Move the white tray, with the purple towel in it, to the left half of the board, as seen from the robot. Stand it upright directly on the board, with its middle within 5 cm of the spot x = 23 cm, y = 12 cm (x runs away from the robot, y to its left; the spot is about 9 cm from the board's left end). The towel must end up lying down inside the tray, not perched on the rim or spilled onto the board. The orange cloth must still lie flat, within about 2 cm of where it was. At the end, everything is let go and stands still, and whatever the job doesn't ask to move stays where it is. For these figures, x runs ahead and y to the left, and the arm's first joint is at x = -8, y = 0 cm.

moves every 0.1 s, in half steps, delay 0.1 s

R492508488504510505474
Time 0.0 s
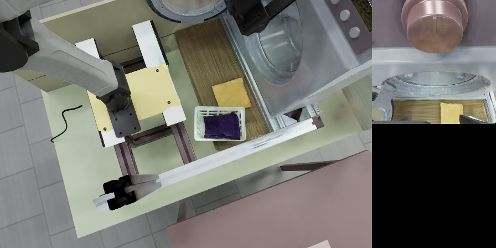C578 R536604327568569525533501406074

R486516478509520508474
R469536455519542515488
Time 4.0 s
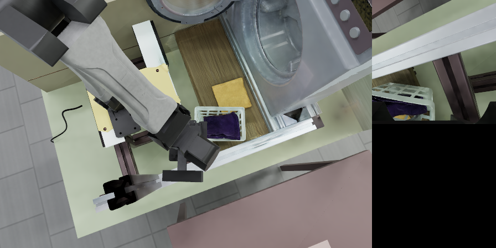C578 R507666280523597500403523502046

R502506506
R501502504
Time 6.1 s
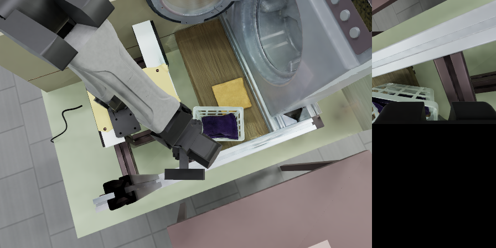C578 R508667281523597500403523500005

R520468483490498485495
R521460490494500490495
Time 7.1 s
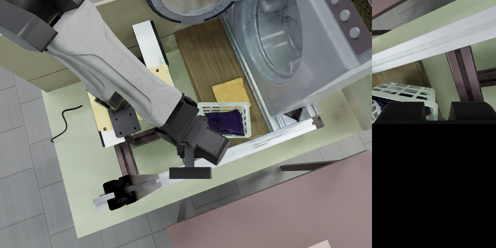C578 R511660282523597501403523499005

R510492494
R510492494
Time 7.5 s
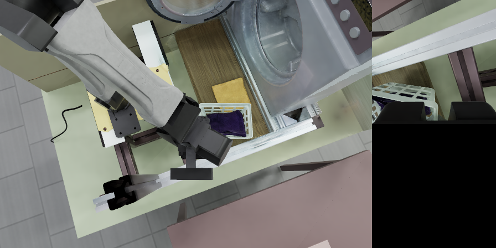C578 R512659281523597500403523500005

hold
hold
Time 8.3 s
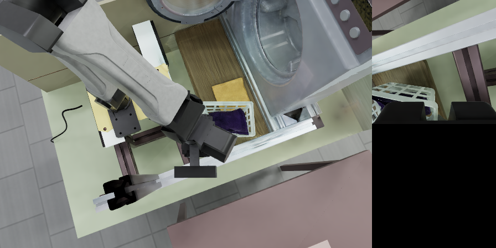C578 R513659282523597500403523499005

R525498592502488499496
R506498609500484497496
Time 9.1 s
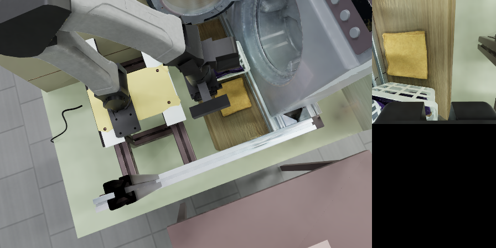C578 R511659322521597508408523469005

R469530567
R468538552498508501496
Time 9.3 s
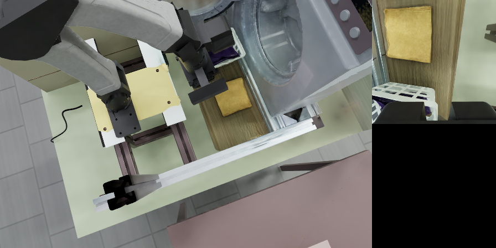C578 R509660331523597509410525464005

R474538528497510503496
R476536513497510505496
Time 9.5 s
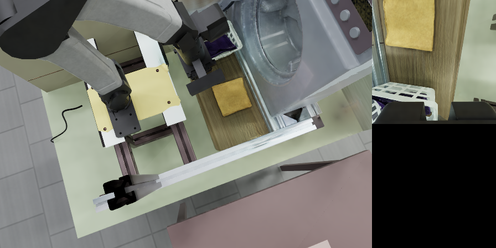C578 R507661336523597510410525463005

R482532500495510504496
R483532496497506503496
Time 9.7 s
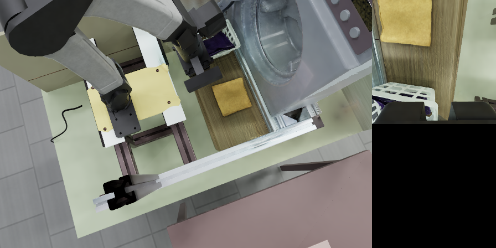C578 R507663338523597509410525465005

R482526492497506503496
R482522489497504503496
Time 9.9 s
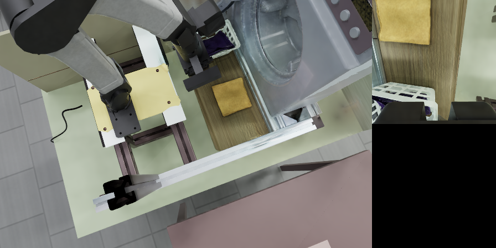C578 R507664339523597509409525466005

R484518488
R484516488
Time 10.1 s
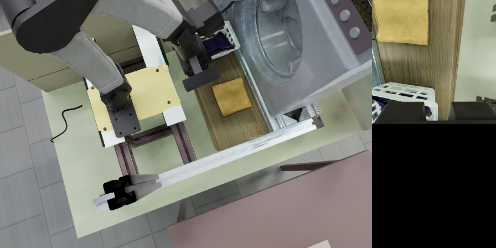C578 R507665339523597509409525467005

R484516488
R484516488
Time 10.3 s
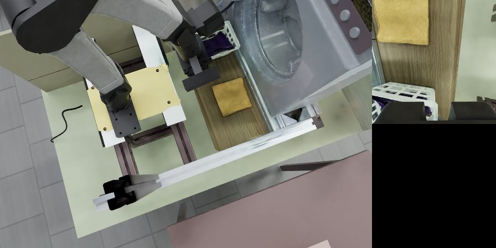C578 R507665339523597509409525467005

R486512491
R493506495
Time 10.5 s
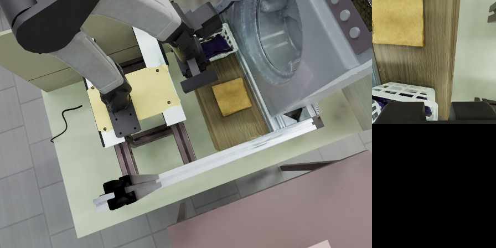C578 R505666338522597508409524467005

hold
hold
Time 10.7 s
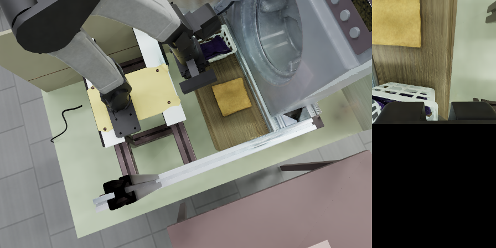C578 R505666337522597507408523467005

hold
R499500498500500500540
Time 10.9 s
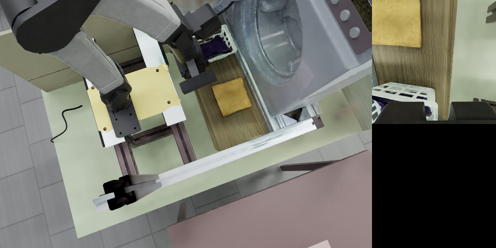C578 R505667337522597507408524467005

R499500498500500500540
R500500500500500500532
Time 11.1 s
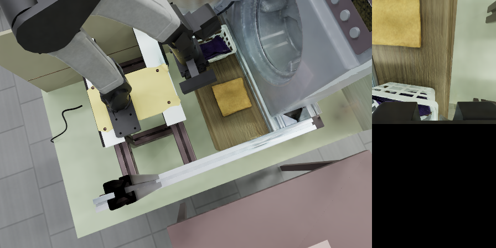C578 R505667337522597507408524467012

R500500500500500500510
hold
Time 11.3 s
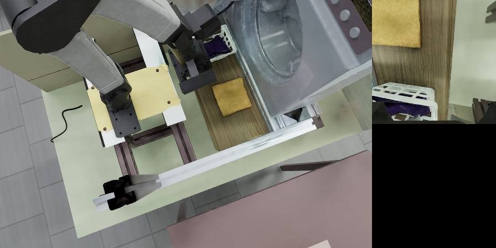C578 R505667337522597507408523467045

hold
hold
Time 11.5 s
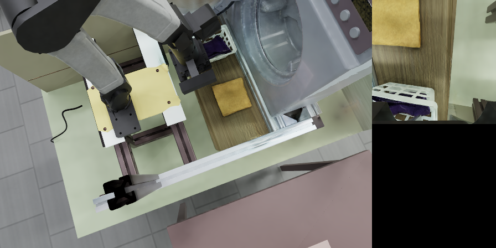C578 R505667337522597507408523467044

hold
R500486500
R499474498
R498440494
R503410497
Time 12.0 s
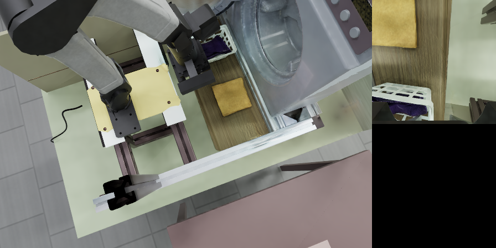C578 R502666336519598506408520467044

R518396500505500490500
R527398500508500488500
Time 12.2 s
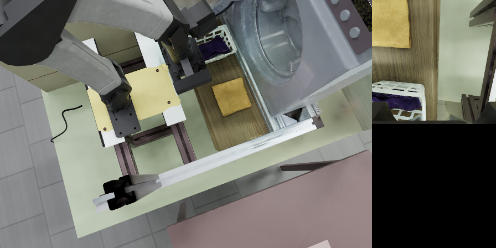C578 R500660334517598504407518467044

R521422497505498490500
R516444494505498493500
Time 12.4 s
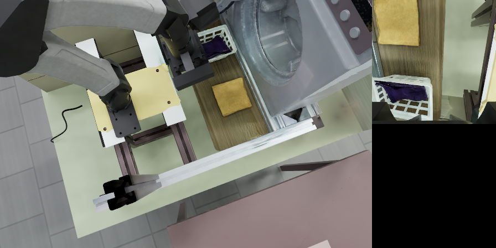C578 R501653334520598505408520467044

R514462498503498495500
R514472501505498496500
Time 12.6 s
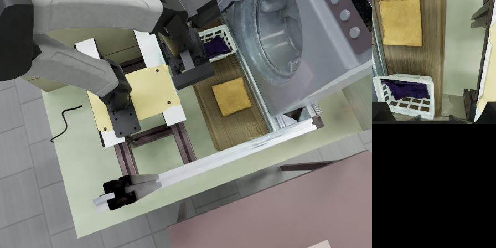C578 R501650333520598505408521467044

R515476505505498496500
R515476505505498496500
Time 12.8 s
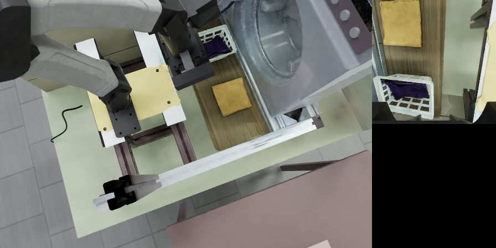C578 R501650333520598505408521467044

R515476505505498496500
R515476505505498496500
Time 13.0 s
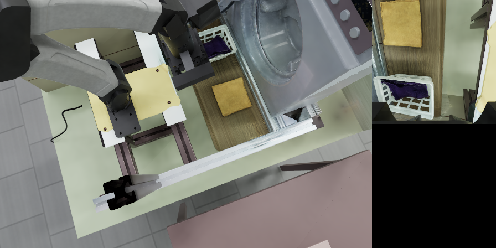C578 R501650333520598505408521467044

R512480505503498495500
R505488503
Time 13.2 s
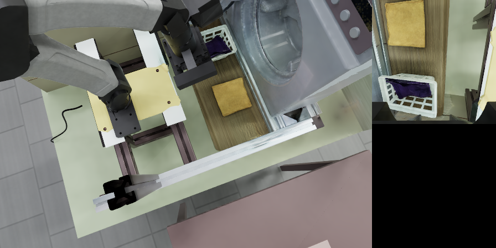C578 R502648333522597506408522467044

R501496502
hold
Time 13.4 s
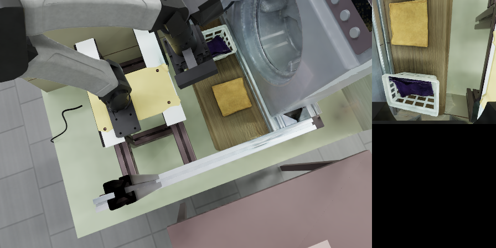C578 R503647334523597507409523467044

hold
hold
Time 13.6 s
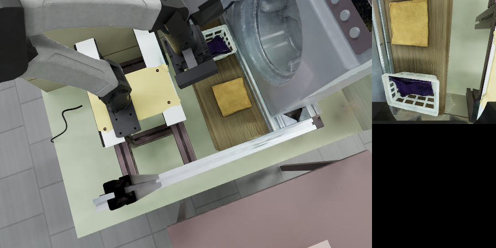C578 R503647334522597507409523467044

hold
hold
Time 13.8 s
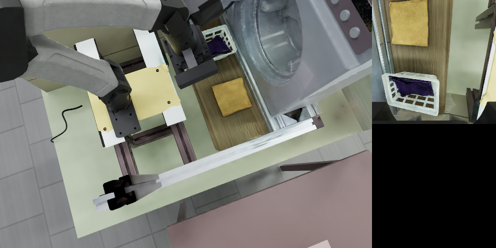C578 R503647334522597507409523467044

hold
hold
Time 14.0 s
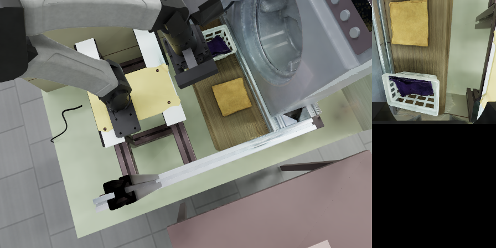C578 R503647334522597507409523467044

hold
hold
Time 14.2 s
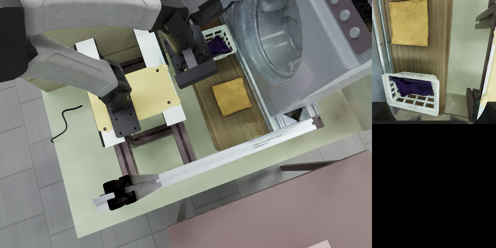C578 R503647334522597507409523467044

hold
hold
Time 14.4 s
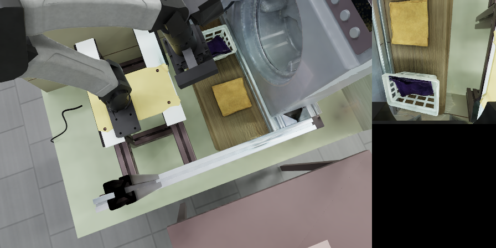C578 R503647334522597507409523467044

hold
hold
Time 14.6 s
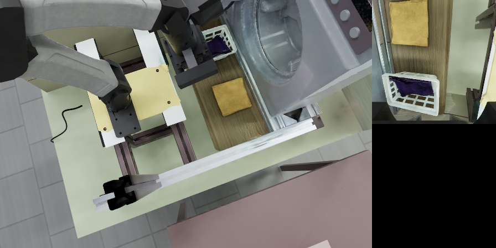C578 R503647334522597507409523467044

done
